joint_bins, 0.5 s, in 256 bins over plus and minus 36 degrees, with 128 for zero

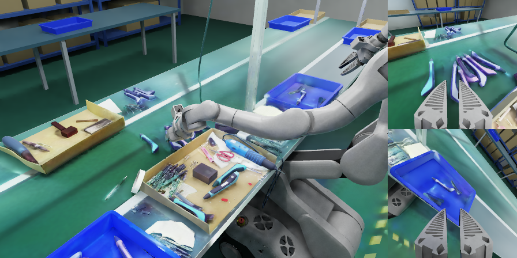R joints -141 -30 68 -154 -13 -54 73, 286 -522 195, 56 -14 -82, 49 -74 46, 40. L joints 50 32 10 -59 0 36 -49, 733 344 31, 62 -34 -70, -48 -88 -1, 35. Camera -33 1182 792, 52 -67 -53, -79 -61 0

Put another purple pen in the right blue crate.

128 128 128 128 128 128 128 88 114 118 134 165 131 105 133 0
